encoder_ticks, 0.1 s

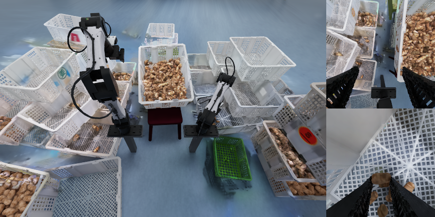R joints -32 158 64 30 6 13, 338 -468 61, 31 -32 -90, -73 -69 0, 36. L joints 13 78 100 -85 7 10, 276 275 619, 47 -2 -88, 1 -100 2, 94. Camera -404 7 1039, 62 -1 -78, 0 -100 1
1682,3850,2778,2392,2112,2196,36,2194,2932,3185,1081,2129,2161,94

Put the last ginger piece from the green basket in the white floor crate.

1687,3882,2803,2424,2124,2196,31,2194,2932,3185,1081,2129,2161,94
